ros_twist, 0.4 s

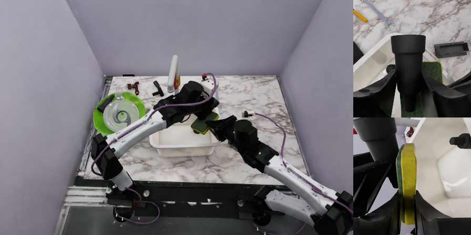R 263 -50 258, 80 51 -32, -15 -35 -92, 13. L 322 -33 289, 62 -60 -50, -65 -75 10, 37. Camera -162 30 974, 53 8 -85, 10 -99 -3

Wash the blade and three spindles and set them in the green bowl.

right_twist: {linear: {x: 0.074, y: -0.067, z: 0.013}, angular: {x: 0.00, y: -0.01, z: 0.02}}
right_gripper: {position: 0.000}
left_twist: {linear: {x: 0.002, y: -0.002, z: 0.000}, angular: {x: 0.00, y: 0.00, z: 0.00}}
left_gripper: {position: 0.000}
